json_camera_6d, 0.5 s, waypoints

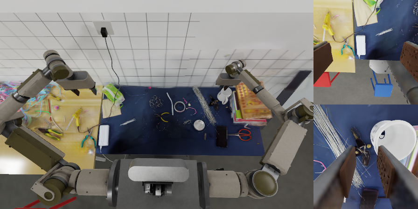R 473 -116 1208, 1 37 93, 100 1 -2, 26. L -368 -63 882, 2 36 93, 100 -4 -1, 84. Camera 1260, -1 -37 -93
{"right": {"position": [0.473, -0.116, 1.208], "rotation": [0.018, -0.929, 0.369, 1.000, 0.012, -0.018], "gripper": 0.026}, "left": {"position": [-0.368, -0.063, 0.882], "rotation": [-0.034, -0.933, 0.359, 0.999, -0.040, -0.011], "gripper": 0.084}}

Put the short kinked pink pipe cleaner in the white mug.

{"right": {"position": [0.453, -0.116, 1.213], "rotation": [-0.032, -0.931, 0.363, 0.999, -0.035, -0.001], "gripper": 0.026}, "left": {"position": [-0.370, -0.065, 0.881], "rotation": [-0.034, -0.933, 0.359, 0.999, -0.040, -0.011], "gripper": 0.084}}
